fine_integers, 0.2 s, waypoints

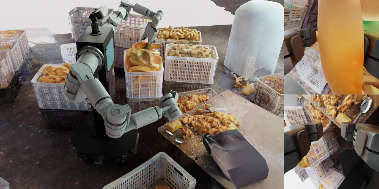R 534 -119 613, 14 69 -71, -28 -66 -70, 57. L 221 899 631, -36 36 -86, 41 -77 -49, 78. Camera 456 -1499 1675, -9 82 -56, 99 10 0
53358,-11944,61337,-23245,4058,-263,5715,22079,89862,63066,-25643,-6994,3677,7767

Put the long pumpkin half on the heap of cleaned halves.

53110,-11960,61241,-23285,4000,-292,5655,22328,89385,63875,-25627,-6954,3753,10135
